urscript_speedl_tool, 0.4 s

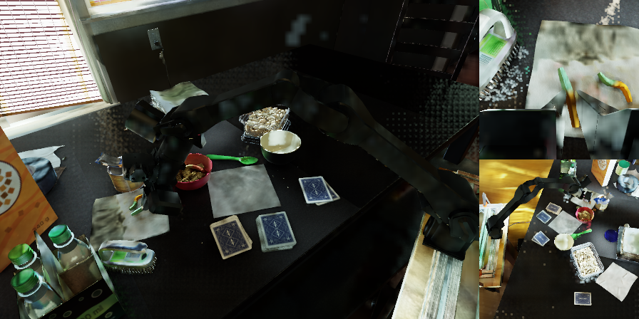R -233 449 430, -56 81 -19, -38 -4 92, 8. Camera 503, -3 61 79, 100 6 0

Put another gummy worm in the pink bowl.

speedl(in_tool([-0.125, 0.179, -0.140, -0.37, -0.20, 0.70]), a=5)
rq_move(252)
